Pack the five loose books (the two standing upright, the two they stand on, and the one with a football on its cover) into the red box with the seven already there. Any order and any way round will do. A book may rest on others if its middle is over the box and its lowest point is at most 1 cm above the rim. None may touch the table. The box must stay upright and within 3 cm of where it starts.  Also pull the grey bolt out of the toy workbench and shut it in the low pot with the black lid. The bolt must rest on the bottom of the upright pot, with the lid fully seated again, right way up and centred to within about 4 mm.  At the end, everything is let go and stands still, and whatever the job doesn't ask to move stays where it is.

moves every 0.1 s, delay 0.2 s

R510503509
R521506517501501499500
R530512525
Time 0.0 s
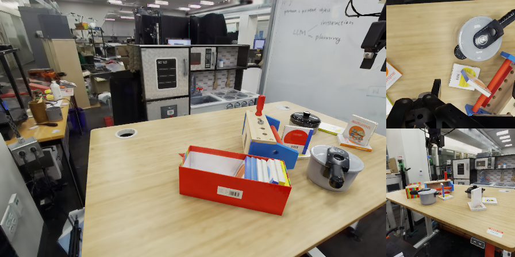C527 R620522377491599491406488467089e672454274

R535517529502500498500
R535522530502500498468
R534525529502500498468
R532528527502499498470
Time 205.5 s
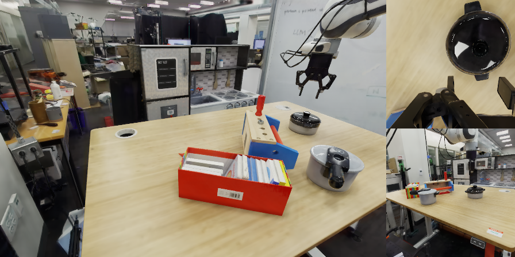C527 R624559446498600500586502450059e660474332

R520501508500494497500
R520501508501494498500
R520501508501495498500
R520500508501495498500
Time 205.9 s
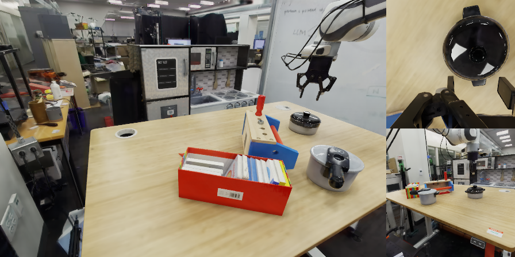C527 R626561447498600499588501452059e661476333

R518498508501496498500
R516496507501496498500
R515495506501497498500
R515494505501497498500
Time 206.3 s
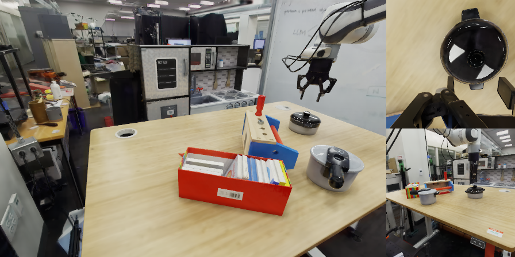C527 R628563448498600499589501454059e661477334

R515494505501497498500
R515494504501497498500
R513494503501498498500
R508496500
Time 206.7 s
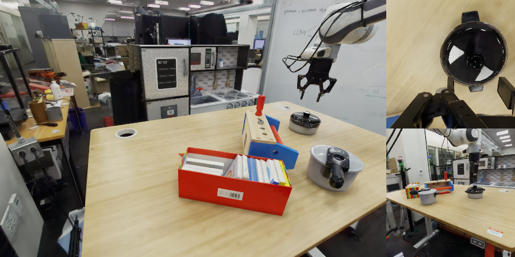C527 R629563449499600499589501455059e661477335

R504497498
R501498497
R500498496
R500498496
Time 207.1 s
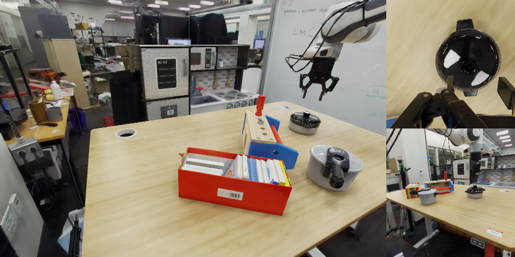C527 R632562450500600500590500456059e662477335

R500498497
R500498497
R501499498
hold
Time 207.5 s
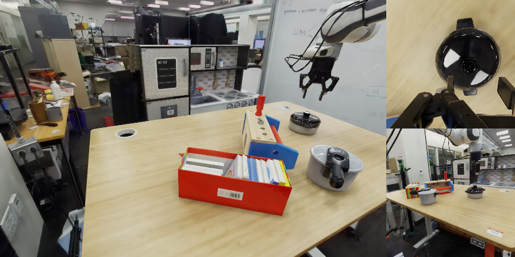C527 R631562450500600500590500457059e662477334

hold
hold
R500501499
R499501499
R499501499
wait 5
R500512500
R500524500
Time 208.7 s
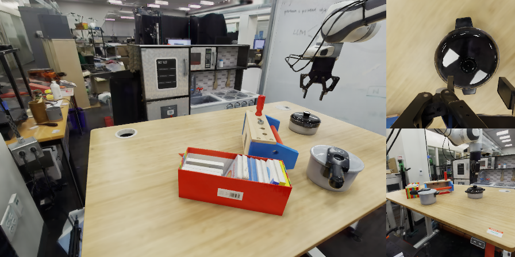C527 R632561449500600500590500457059e661477334

R500534501
R500540504
R500541506
R500539508
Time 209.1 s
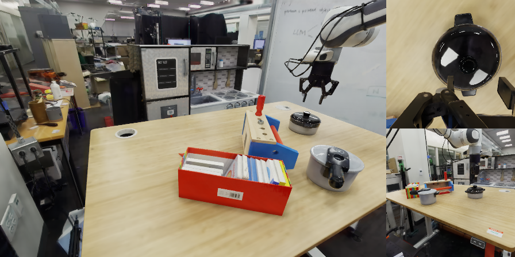C527 R632567448500600499590499457059e661477334

R500532508
R499526509
R499516509502501501488
R499510509502501501488
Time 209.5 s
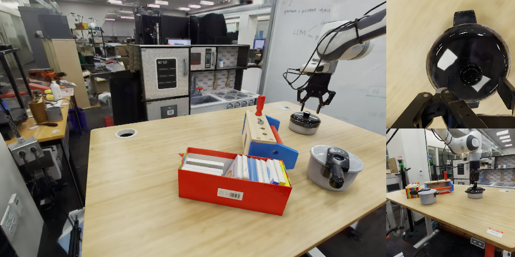C527 R632577447501600498591499458059e662478336

R499506509502501501490
R499504508
R499504508
R500505507
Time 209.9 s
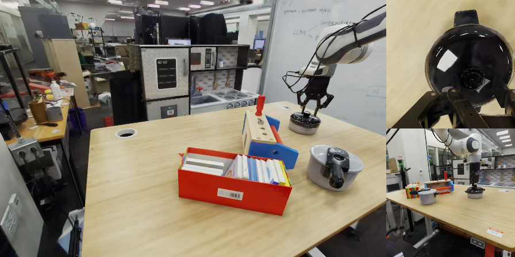C527 R632579447500600498591499458046e662479337

R500504505
R500503504
R500501503
R499499502
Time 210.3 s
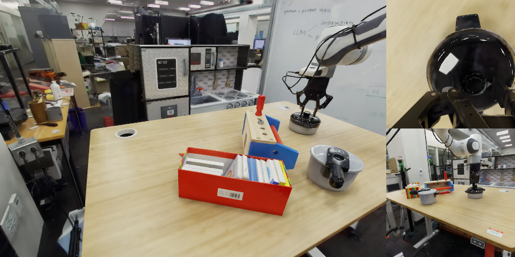C527 R632580449500600500590500457046e662480337

R498498502500500500460
R498498502500500500460
R498499501500500500460
R499500500499500500467
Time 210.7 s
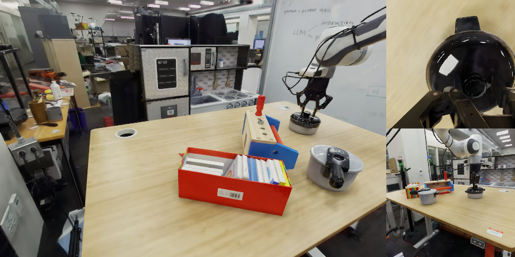C527 R632580449500600500590500457038e662480337

R500500499499500500470
R500500499499500500470
R500500498499500500470
hold
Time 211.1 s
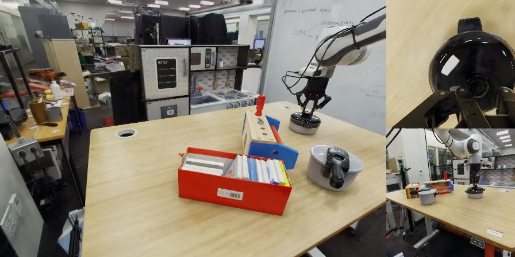C527 R632580450500600501590500457030e662480338

hold
hold
hold
R500498499
R500495499
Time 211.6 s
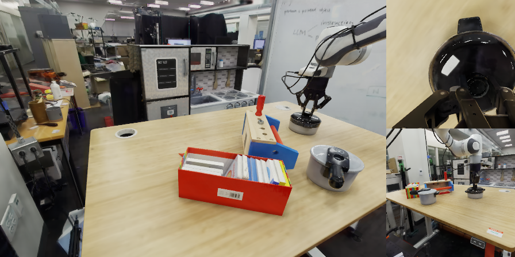C527 R631580450500600500590500457030e662480338

R500490500
R500484500
R500477501
R501471500
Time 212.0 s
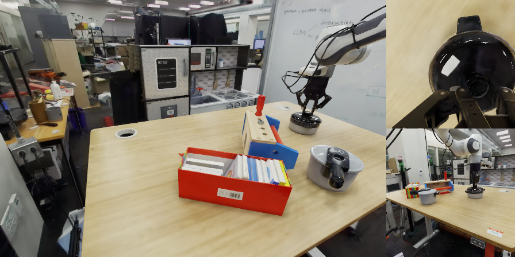C527 R631579449500600499590500457030e662480338

R501467499
R501466497
R501469496
R500472496
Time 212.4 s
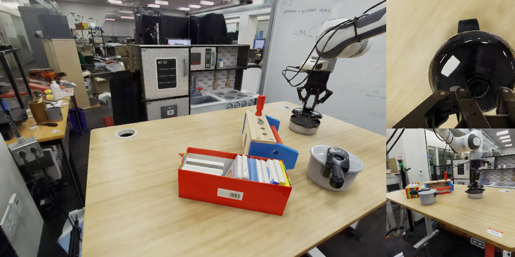C527 R631573450500600499590500456030e662480337

R500481496
R500488496
R500493496
R500494496
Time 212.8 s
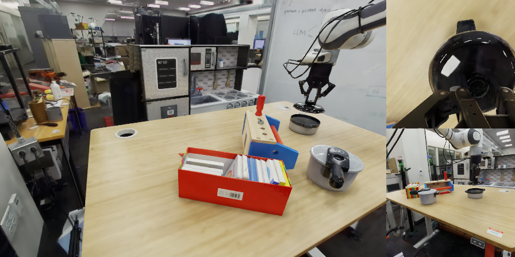C527 R632567450500600499590499456030e662479336

R499494496
R499494496
R499494496
R499495496
R499497496
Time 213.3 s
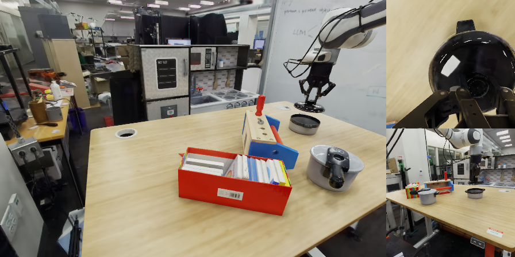C527 R632566450500600500590499456030e662478336

R499500496
R500502496
R501503497
R501502499
